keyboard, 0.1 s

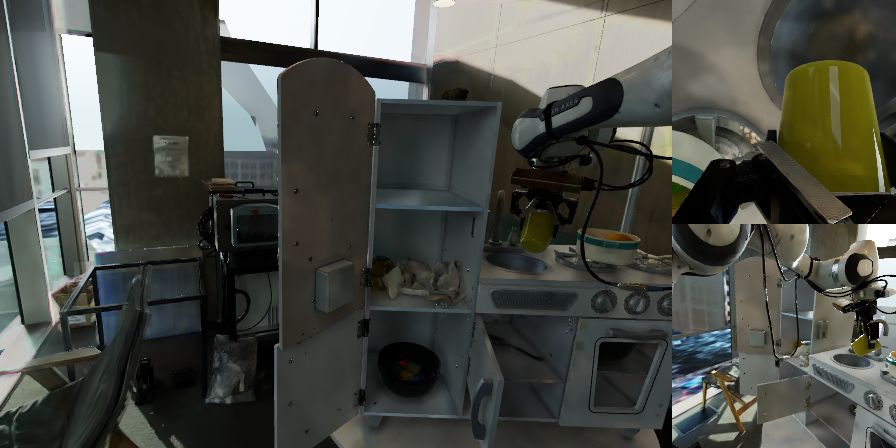R 516 211 881, 11 97 21, -77 -5 63, 72. Camera 293, 1 23 97, 100 -3 0

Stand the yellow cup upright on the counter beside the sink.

> d5 r1 s6 i3 e1 l3 x40
